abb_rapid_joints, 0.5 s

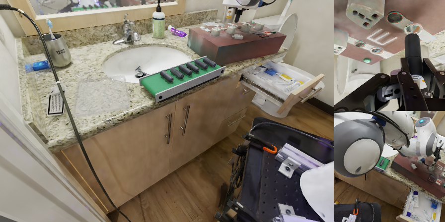R joints -24 32 -36 -104 -26 163 59, 668 405 161, 67 -1 -74, -2 100 -2, 21. Camera -309 314 354, 65 30 -70, 45 -89 4
MoveAbsJ [-24.5,32.2,-36.2,-103.6,-26.4,163.4,59.5], vmax, fine, tool0;
g_MoveTo 21.4;

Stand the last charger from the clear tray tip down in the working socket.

MoveAbsJ [-22.6,35.2,-39.0,-102.2,-26.9,165.2,64.4], vmax, fine, tool0;
g_MoveTo 0.2;
